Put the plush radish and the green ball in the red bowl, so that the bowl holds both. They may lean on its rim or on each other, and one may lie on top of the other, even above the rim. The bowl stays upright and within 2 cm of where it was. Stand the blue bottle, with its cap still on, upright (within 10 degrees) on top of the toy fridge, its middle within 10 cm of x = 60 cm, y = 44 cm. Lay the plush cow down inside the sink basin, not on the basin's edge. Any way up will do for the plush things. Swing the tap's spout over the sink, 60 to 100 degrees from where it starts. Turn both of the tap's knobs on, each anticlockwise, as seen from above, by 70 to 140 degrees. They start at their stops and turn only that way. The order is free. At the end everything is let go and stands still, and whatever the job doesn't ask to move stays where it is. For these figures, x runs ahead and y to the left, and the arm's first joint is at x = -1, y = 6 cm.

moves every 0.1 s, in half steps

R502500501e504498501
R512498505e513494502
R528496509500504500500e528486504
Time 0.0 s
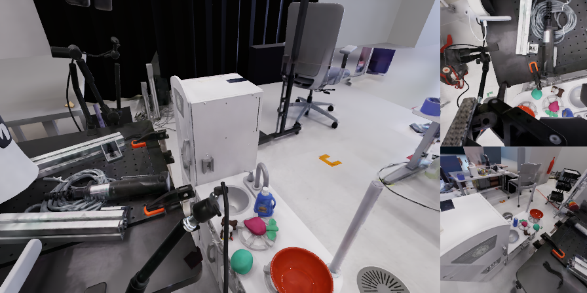C534 R461507333485598487486511598088e353424329

R546494516502506499500e552476508
R572492525502510499500e579466512
R594492535502514501500e605460517
R615498543505518503500e631456522
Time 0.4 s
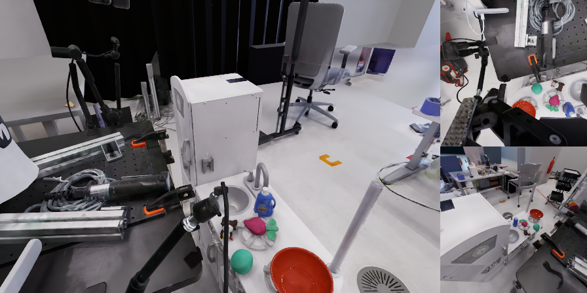C534 R468507335486598488490511599088e360421330

R632506551505520503500e655456525
R648516559506520505500e675462530
R663530565504522505500e691472534
R673544572506524505500e707486537
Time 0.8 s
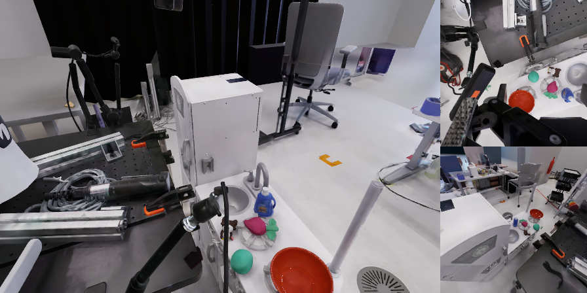C534 R486509342486599492498508600088e380417334

R683562578506526507500e718502538
R687582583506528507500e724522540
R690602588508528506500e729544543
R690624592509530508500e729566543
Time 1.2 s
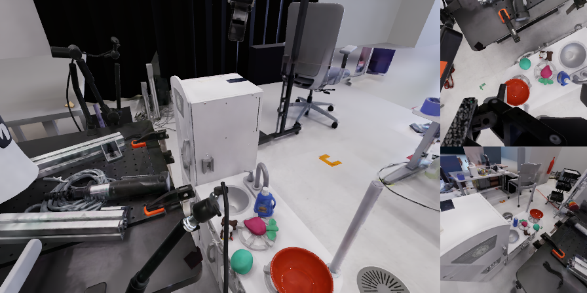C534 R510521353483599497510505599088e407418339

R684644596509530508500e726590544
R676662596509532508500e717612545
R666680597509532508500e705634544
R653694597510534507500e690652542
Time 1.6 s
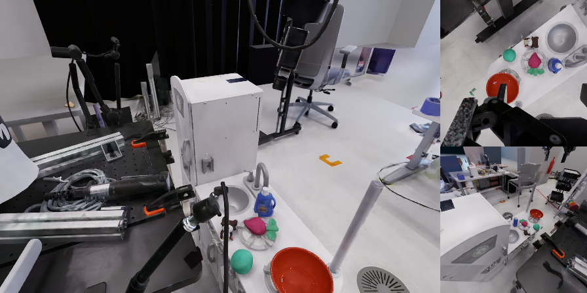C534 R531544366480598503524502597088e435431344

R638706595510534507500e672668539
R621714592510534507500e652680537
R603718587509536508500e632690532
R586718581509536508500e610696528
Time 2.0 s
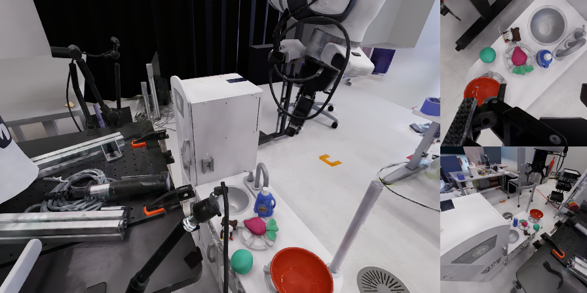C534 R544576377476597510539500592088e456454349

R570714575508536506500e591696525
R556708569510534505500e569694521
R541698561507534504500e551686518
R528684554507532504500e536678515
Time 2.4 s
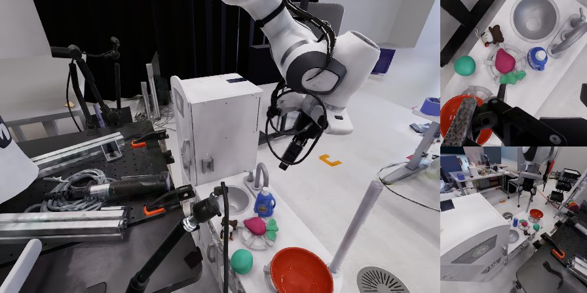C534 R547607386474595517553499585088e466478353

R520666548507530504500e522664512
R514646542507528504500e511650509
R512624534505526503500e502632508
R511602530504522501500e497612505
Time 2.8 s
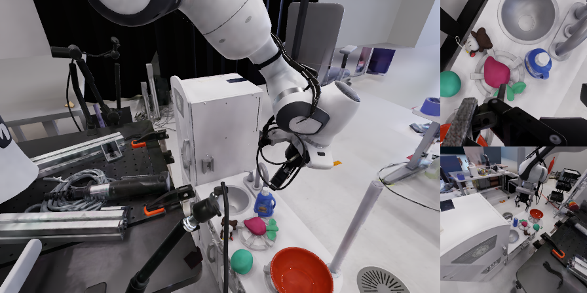C534 R545630390473594521562500578088e468497354

R512576526504518499500e495590504
R515550523504514499500e495566504
R520524517504510499500e497544503
R521508515503508497500
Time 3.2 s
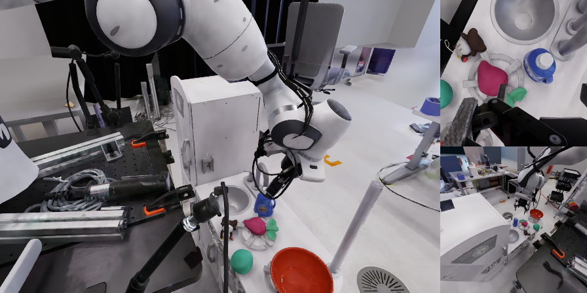C534 R545638391474594523566500575088e468505354

R520500511501506498500
R515498510
R513498509
R511500509
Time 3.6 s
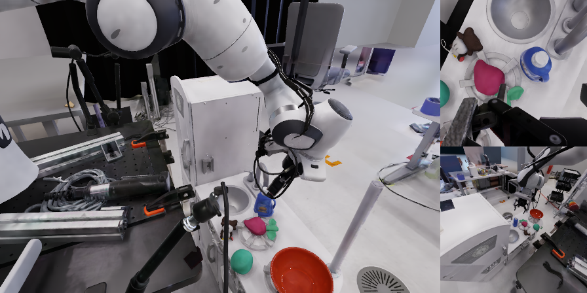C534 R546638392475594524567499575088e468506354

R508502506
R505502503
hold
hold
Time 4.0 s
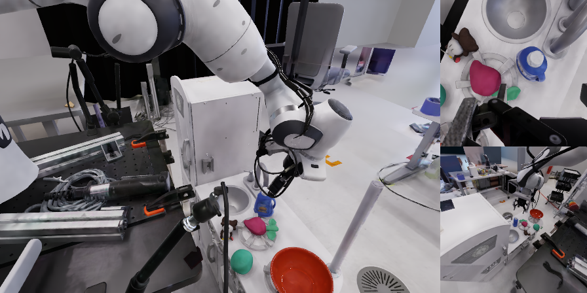C534 R547638393476594525568498574088e468507354

hold
hold
R498498499
R498498499
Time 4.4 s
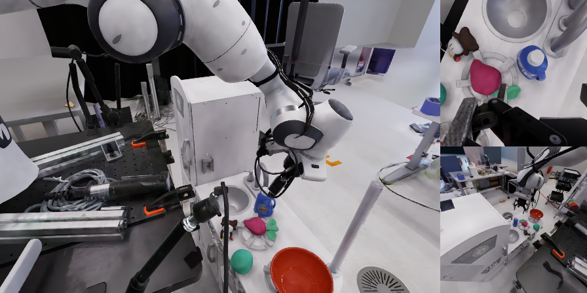C534 R547638393475594525568498574088e468507355

hold
hold
R493514506500500500492
R490528509500500500492
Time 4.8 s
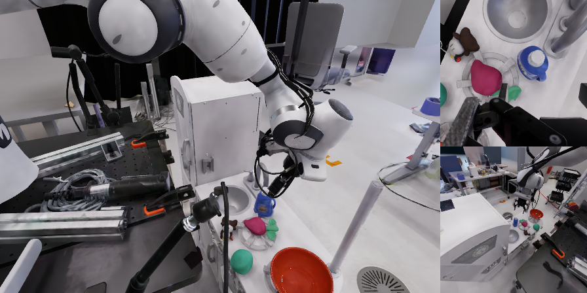C534 R547638393475594524567499574082e468508355

R482554518499500498481
R478576525499500496486
R477590530500502494489
R484586530500502494500
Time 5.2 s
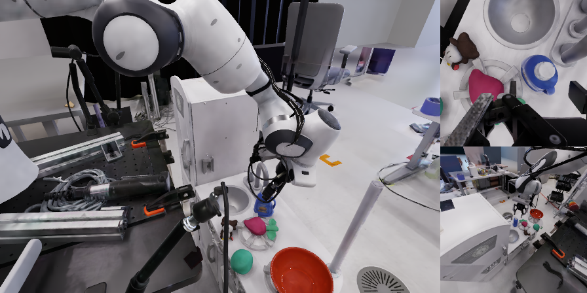C534 R542648396474594524567500574066e466514356

R489578528500502494500
R500558521502502493500
R507544517502502493500
R514528511502502493500
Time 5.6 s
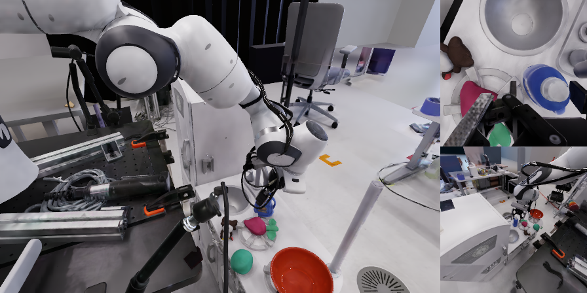C534 R539656398474594523567500575065e464522358

R515516508502502493500
R514508506502502493500
R512504505
R511502503
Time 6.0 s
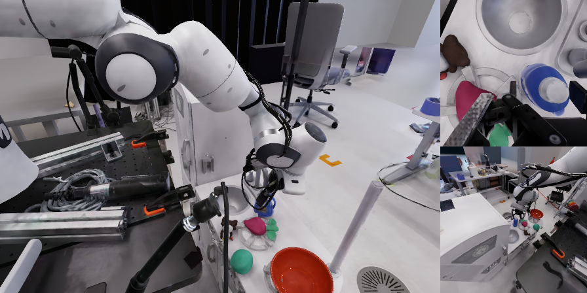C534 R539657399475594523567499574065e463524358

R511504503
R507504502501502498460
R503504503501502498460
R502502501502502499460
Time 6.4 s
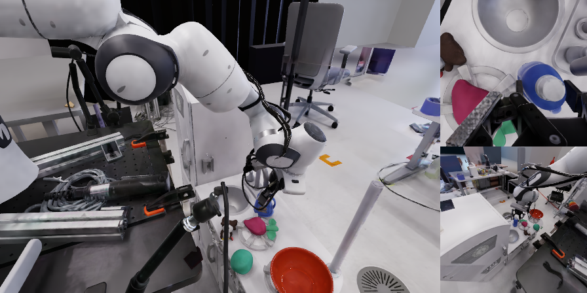C534 R540657399477594524567498574050e463525358

R502502499500502500460
R499502498500500500460
R499502498500500500460
R499502498500500500460
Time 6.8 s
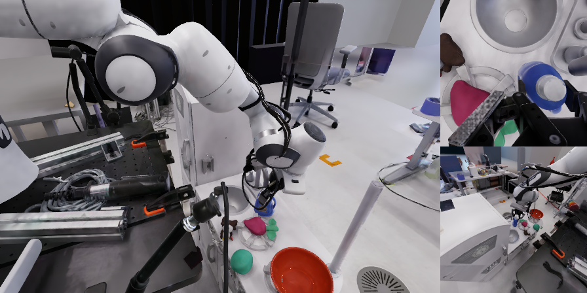C534 R541657400477594524568498573047e463524358

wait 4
R502486493
R505472488498496501490
R510434476496492499490
R515396464496488501490
R511352459494486502490
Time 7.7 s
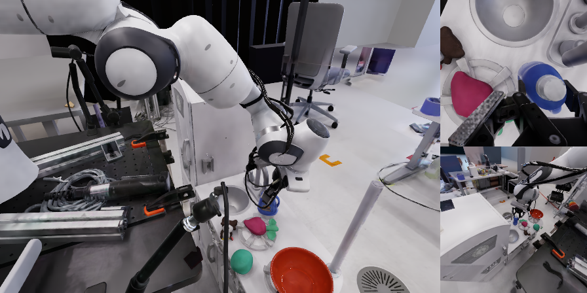C534 R544653398479595523567497574047e464520357

R505322453493482504490
R490356459493484506490
R464352475494484508490
R443350490495482510490
